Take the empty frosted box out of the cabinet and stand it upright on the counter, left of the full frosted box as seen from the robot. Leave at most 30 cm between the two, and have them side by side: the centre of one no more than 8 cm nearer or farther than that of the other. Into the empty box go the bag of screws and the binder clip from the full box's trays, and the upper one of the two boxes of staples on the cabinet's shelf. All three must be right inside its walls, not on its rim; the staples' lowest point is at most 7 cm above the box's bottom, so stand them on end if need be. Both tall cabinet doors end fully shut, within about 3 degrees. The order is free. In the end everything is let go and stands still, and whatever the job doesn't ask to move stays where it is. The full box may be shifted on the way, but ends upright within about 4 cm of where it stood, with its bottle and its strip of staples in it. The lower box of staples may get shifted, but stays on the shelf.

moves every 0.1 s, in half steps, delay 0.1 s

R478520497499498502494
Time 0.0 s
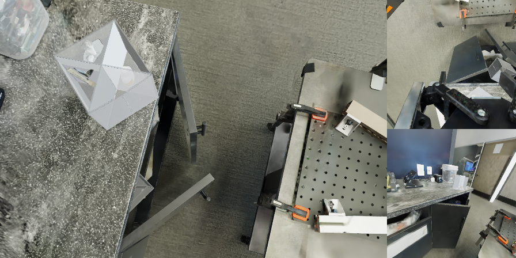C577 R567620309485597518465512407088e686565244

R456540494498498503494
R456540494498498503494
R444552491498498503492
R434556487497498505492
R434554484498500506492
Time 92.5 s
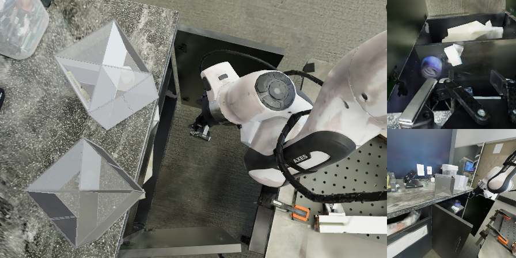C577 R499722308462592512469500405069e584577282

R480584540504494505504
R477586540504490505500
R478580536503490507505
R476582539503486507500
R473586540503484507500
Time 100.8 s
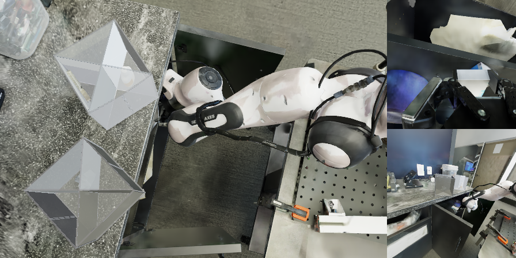C577 R467795328452588497507500400054e575666294

R508486498
R517472500
R529454496498506499490
R537436492497510498490
R551408479495516497490
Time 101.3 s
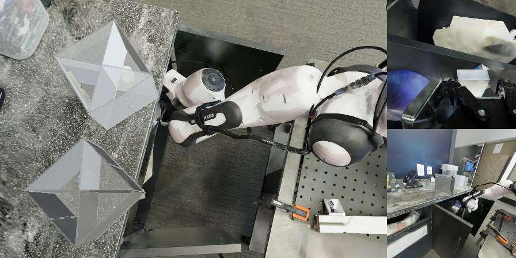C577 R469794330452587500506503400054e574662295

R561386464493522495490
R573370453492524494490
R582362444490524493490
R589360440491520492490
R592362439490518490490
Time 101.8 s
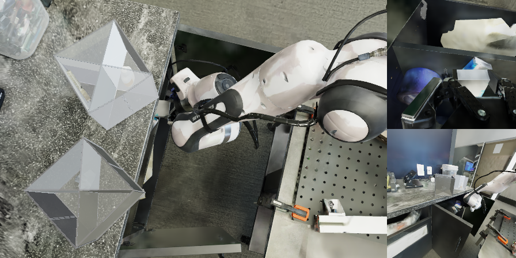C577 R479779327453588508489504401054e571641302

R594364436490514490490
R593366435490512490490
R594370433491510489490
R593372431489506488490
R590370428489506488490
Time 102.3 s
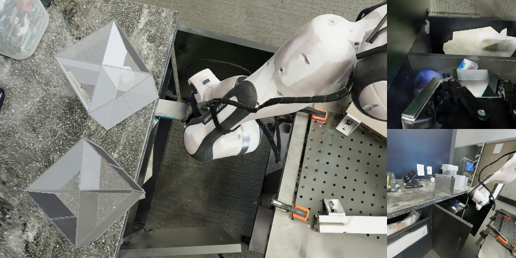C577 R494761320461591511480503402054e574616304

R586368428489506488490
R572362426486510488490
R562358426481512489490
R546350432477518491490
R534342436474524492490
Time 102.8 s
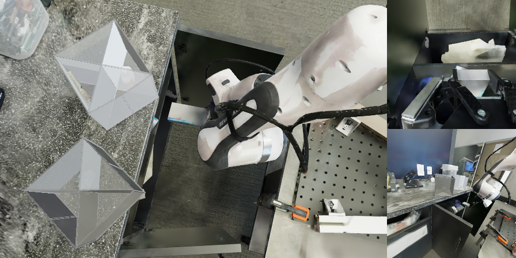C577 R508743311470595507474498403054e578592294

R520340439468532493490
R511340437466536494490e594370394
R507348440463538494490e603390435
R510360446462538491490
R512366455461538490490
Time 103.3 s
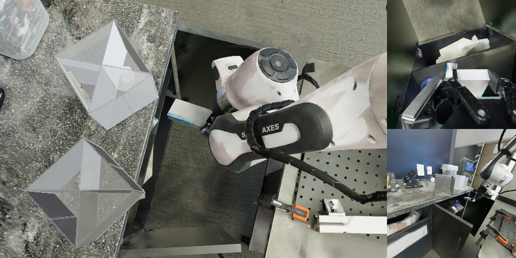C577 R508720303473596496456484412054e587571273

R509366458462536491490
R506364456462536491490
R504364455464536492490
R504364455465536491490
R503364456465536491490
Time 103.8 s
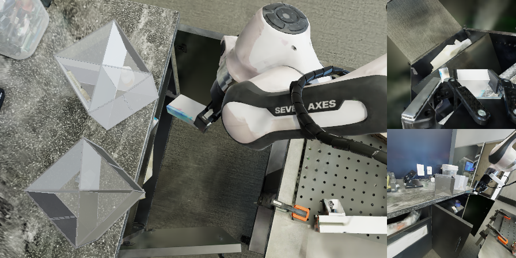C577 R507697298473594479434466433054e602560271

R502364458465536491490
R500362461465538491490
R498362464466538489490
R495364465466536489490
R491370467466536489490
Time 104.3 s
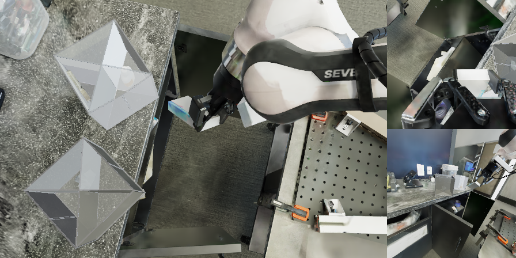C577 R505672290469587463418456465054e617554270

R485376468466536489490
R475386469466538489490
R464396468463538490490
R452408467462536489490
R442420468462536489490
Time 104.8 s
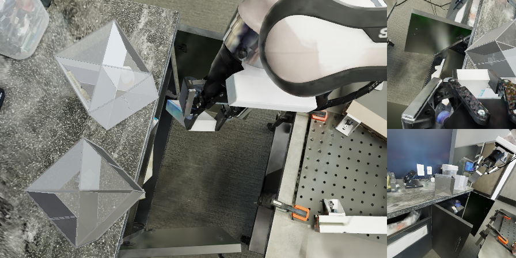C577 R502654285463581453411455493054e625552269

R429434469461536486490
R418446468461536486490
R407458466461534486490
R399468463462532484490
R396470461461532483490
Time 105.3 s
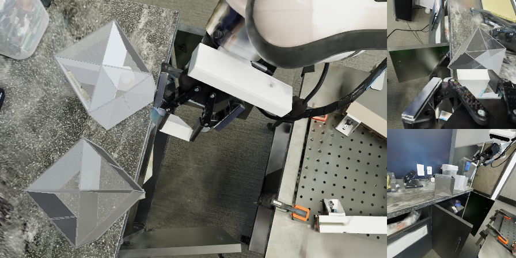C577 R489641280454568444411464529054e621552270

R393470461461532483490
R393468461460532485490
R395466462460532485490
R399472463463530487490
R410480465467526487490
